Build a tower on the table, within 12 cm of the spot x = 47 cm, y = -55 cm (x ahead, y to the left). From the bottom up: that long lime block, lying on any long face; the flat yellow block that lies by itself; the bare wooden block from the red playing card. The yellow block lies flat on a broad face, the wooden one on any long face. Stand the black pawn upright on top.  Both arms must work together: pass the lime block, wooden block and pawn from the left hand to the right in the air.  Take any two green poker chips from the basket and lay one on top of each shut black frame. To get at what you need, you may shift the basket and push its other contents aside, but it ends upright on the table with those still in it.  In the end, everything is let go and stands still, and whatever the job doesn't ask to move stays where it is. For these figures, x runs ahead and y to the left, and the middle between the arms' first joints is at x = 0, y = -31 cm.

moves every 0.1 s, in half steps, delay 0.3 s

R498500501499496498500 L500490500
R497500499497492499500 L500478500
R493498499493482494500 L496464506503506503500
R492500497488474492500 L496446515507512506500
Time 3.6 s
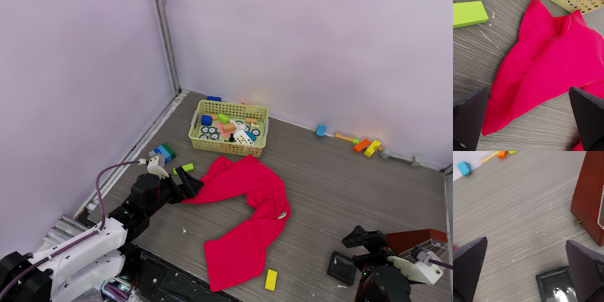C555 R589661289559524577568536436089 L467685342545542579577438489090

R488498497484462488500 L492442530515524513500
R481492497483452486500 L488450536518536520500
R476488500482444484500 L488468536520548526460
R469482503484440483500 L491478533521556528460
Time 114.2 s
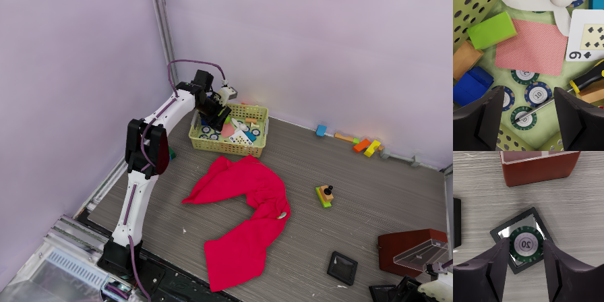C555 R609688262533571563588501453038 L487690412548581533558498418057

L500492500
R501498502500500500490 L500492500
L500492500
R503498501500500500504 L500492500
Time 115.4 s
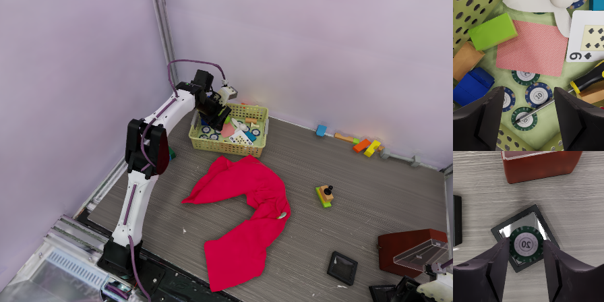C555 R608689261532572562588501453038 L487690412548581533558498418057

R503496501 L502494499500504500506
R503498501501502497490 L501494497500508500506
R503502501 L503498497499516503505
R503506501501500497504 L504508494498524501500
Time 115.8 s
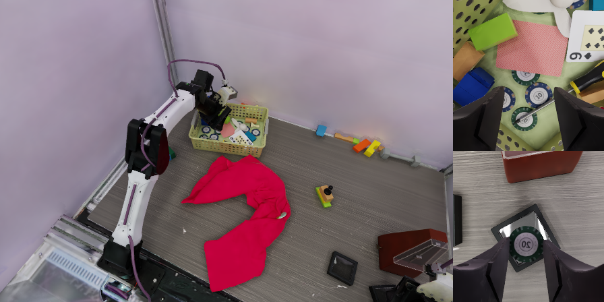C555 R608689261532572562588501453038 L487690412548581533558498418058

R503510501 L505526491495526502500
R500516500499500498490 L504556485490526502500
R497522499 L503580481486520504500
R497528497498500501504 L501586482486514502500
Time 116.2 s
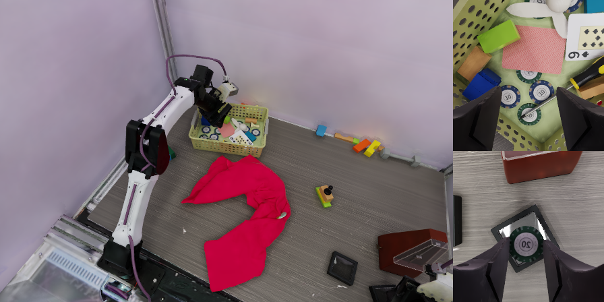C555 R608688262532571562588501453038 L488683413551580533551503414062

R497530497 L502580486489508500500
R497530497498500501490 L502582490489506500500
R497528497 L505578496491504500500
R497526497498500501504 L507568501495504498500
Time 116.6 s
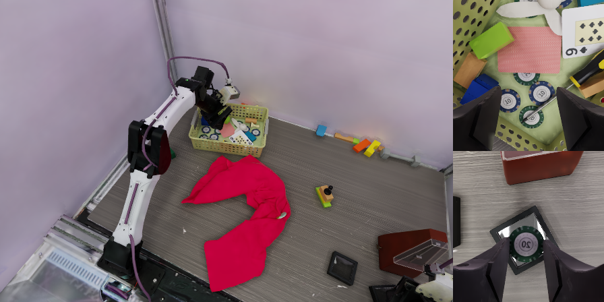C555 R608690262533571563588501453038 L488688411551581528545502411062

R497524499 L507568501495502498500
R497522499498500501490 L505576498492502497500
R497518499 L505570496490502498500
R497516497498500501504 L505566496492502497500
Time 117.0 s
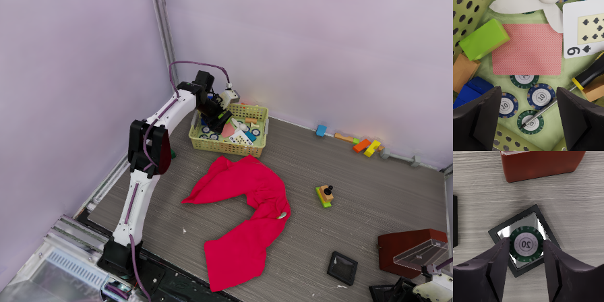C555 R608692262533571563588501453038 L488692412551581527545502411062

R497516497 L505560496490502498500
R497516497498500501490 L504554494491502500500
R496516495 L504550494491502500500
R497514497498500501504 L506544495493502499500
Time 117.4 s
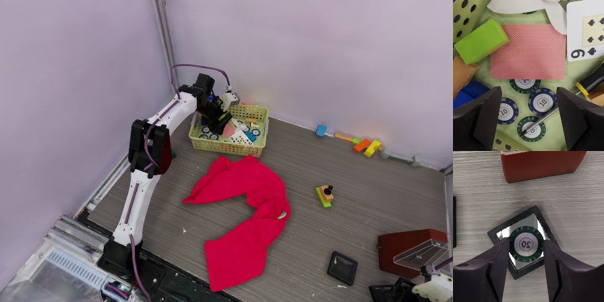C555 R608693262533571563588500453038 L489695412551581527545502411062

R499508498 L510540498493502499500
R502502499500500500490 L513536501493502499500
L516526502495502498500
R502500499500500500504 L517516503
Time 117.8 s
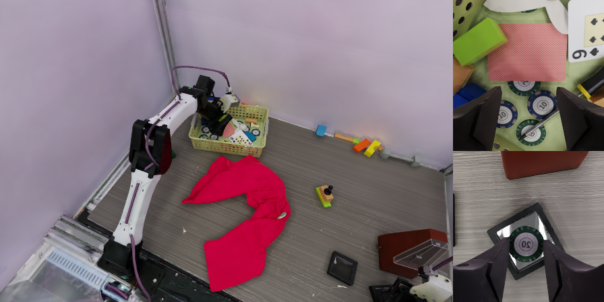C555 R608694261532571562589501454038 L489698412551582526545501410062

L512514497495500498500
R500500500500500500490 L511514495493500499500
L508520490491502500500
R500498500500500500504 L508522490493502499500
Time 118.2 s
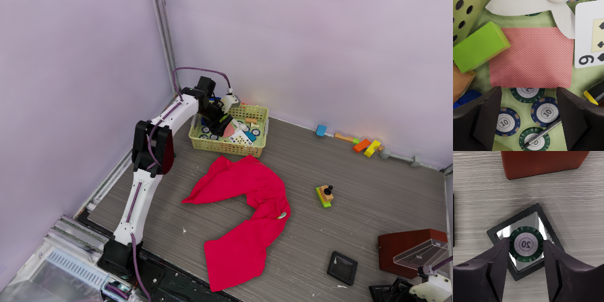C555 R608695262532571562589501454038 L489698414551581527545502411062

L508524488491502500500
R500498500500500500490 L507524486491502500500
L508524488491500500500
L507518490
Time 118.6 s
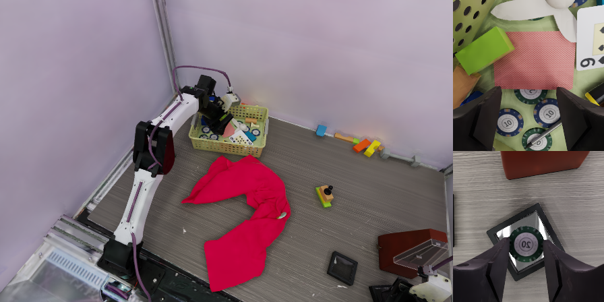C555 R608695262532571562589501454038 L490698414552581527545502410062

R500498500500500500504 L505506496
L502506495
R500498500500500500490 L502504495
L500504496
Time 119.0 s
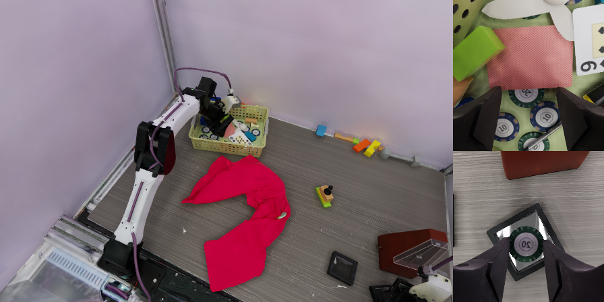C555 R608695262532571562589501454038 L490700413552582525544500410062

R500500500500500500504 L500504496
L499504498
R500498500500500500490
hold
